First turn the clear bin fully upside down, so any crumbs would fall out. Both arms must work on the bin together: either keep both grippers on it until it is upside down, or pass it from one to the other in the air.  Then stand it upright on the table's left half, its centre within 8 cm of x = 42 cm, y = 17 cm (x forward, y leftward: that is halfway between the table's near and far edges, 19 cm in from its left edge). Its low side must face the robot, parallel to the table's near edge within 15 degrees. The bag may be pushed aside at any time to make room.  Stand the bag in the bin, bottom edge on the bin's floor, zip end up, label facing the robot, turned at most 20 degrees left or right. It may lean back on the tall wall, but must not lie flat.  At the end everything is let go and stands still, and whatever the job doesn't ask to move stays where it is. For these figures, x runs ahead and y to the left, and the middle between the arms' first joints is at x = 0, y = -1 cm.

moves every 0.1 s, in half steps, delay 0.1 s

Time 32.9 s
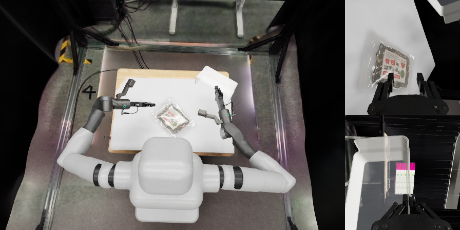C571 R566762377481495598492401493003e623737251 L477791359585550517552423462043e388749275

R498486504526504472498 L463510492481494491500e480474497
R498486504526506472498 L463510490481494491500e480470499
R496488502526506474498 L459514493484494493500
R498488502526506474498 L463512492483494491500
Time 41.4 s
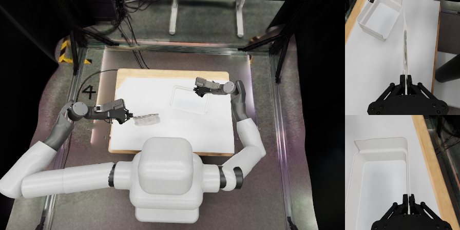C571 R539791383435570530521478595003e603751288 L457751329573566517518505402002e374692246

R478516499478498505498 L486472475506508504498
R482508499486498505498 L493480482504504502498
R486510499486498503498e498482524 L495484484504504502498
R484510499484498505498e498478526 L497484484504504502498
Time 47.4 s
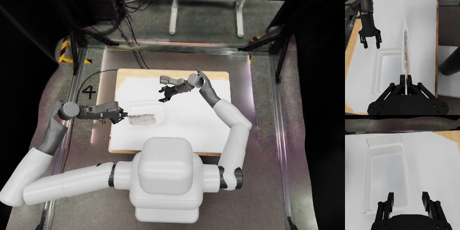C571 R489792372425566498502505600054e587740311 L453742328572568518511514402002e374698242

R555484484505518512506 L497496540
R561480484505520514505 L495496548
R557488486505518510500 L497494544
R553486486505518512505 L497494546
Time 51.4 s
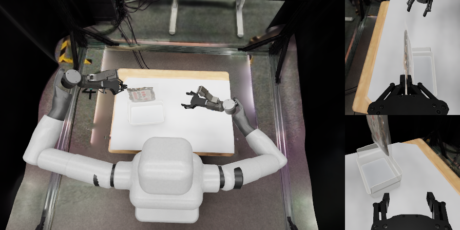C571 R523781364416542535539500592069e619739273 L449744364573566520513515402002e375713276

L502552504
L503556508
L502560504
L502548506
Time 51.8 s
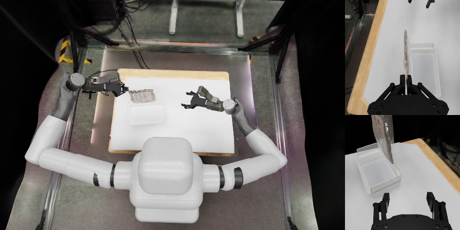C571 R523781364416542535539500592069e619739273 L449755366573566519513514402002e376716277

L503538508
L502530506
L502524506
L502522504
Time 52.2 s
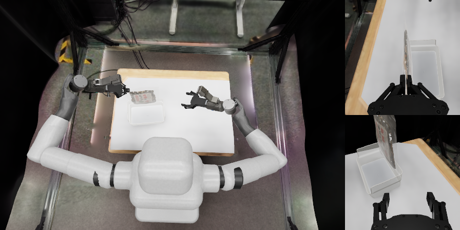C571 R523781364416542535539500592069e619739273 L449761368573566519513514402002e376717278

L502518502
L502518502
L502518504
L504518504
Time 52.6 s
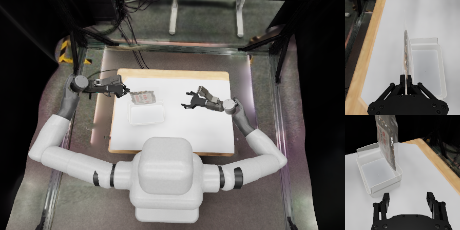C571 R523781364416542535539500592069e619739273 L449765369573566519513514402002e377718279

L504512502e500494506
L504506500e500492502
hold
hold
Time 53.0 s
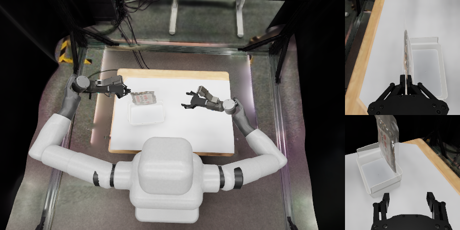C571 R523781364416542535539500592069e619739273 L449767369573566518512513402002e377718280

hold
L500506500
L500510500
L500514498
L500514498
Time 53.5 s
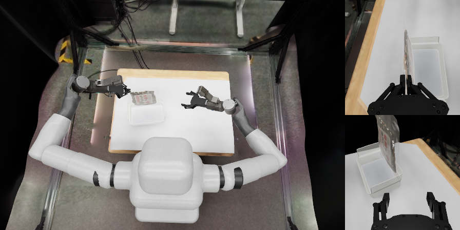C571 R523781364416542535539500592069e619739273 L449767369573566519513514402002e377718280

L502514498
L502516498
L504516498
L502516498
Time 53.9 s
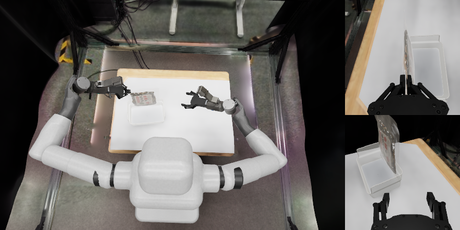C571 R523781364416542535539500592069e619739273 L449769369573566519513514402002e377718280

L504516498
L504518496
L500500500500500500498
L500500500
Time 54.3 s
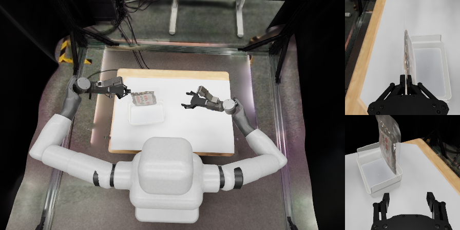C571 R523781364416542535539500592069e619739273 L449770370573565520513515402002e377719280

hold
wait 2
L500502500500500500528
L500502500500500500528
L502502500500500500537
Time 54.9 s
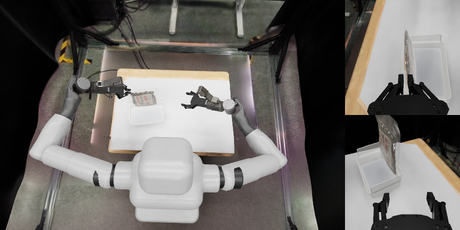C571 R523781364416542535539500592069e619739273 L449770370573565520513515402016e377719280

L502502500500500500521
L492492497500500500512
L482484493
L459466487500498500507
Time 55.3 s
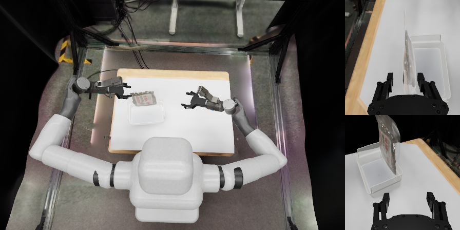C571 R523781364416542535539500592069e619739273 L447769369573565519513514402046e376717279

L443452484500496500506
L447460483502490500513
L465478484502486500511
L475490482500488502507
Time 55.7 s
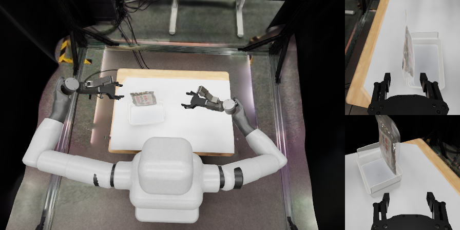C571 R523781364416542535539500592069e619739273 L438762367573565523518515403057e374714273

L481494483500490500500
L483494487500492500500
L487498489498494500500
L489498489500494500500
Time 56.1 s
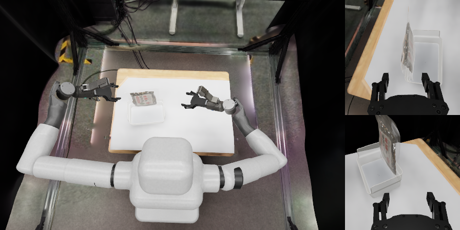C571 R523781364416542535539500592069e619739273 L435760364571565528524515404061e373711267

L489498489500494500500
L487498489498494500500
L489500491498494500500
L493500492
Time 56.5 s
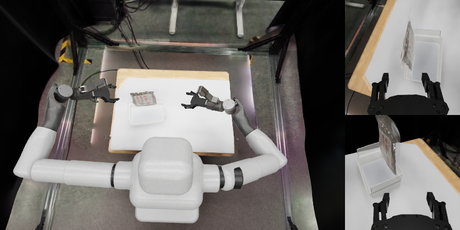C571 R523781364416542535539500592069e619739273 L432759363569565531529515405061e372709263

L498502494
hold
hold
hold
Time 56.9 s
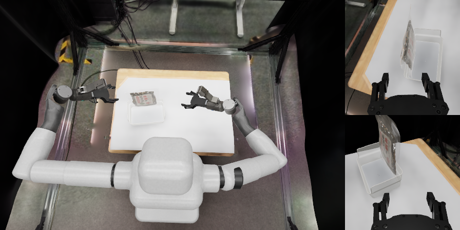C571 R523781364416542535539500592069e619739273 L432759362569565532529515406061e372708262

hold
hold
hold
hold
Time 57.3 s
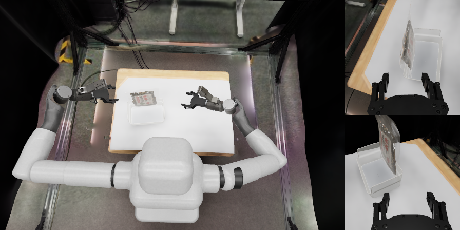C571 R523781364416542535539500592069e619739273 L432759362569565532530515406061e372708262

hold
hold
hold
hold
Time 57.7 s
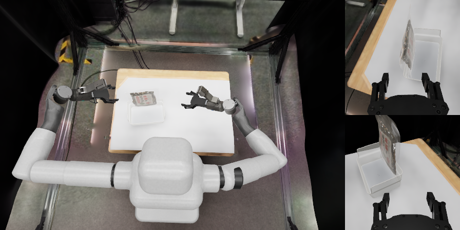C571 R523781364416542535539500592069e619739273 L432759362569565532530515406061e372708262

hold
hold
hold
hold
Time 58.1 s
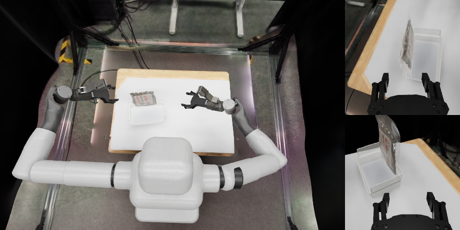C571 R523781364416542535539500592069e619739273 L432759362569565532530515406061e372708262

done
